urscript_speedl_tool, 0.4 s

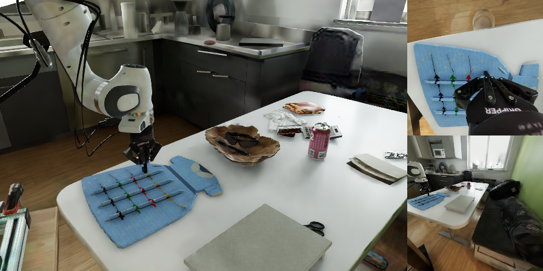R -196 553 883, 0 100 1, 83 0 56, 0. Camera 572, 0 44 90, 100 0 0

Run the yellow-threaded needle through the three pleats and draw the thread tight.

speedl(in_tool([0.023, -0.001, 0.000, 0.00, 0.00, 0.00]), a=5)
rq_move(255)
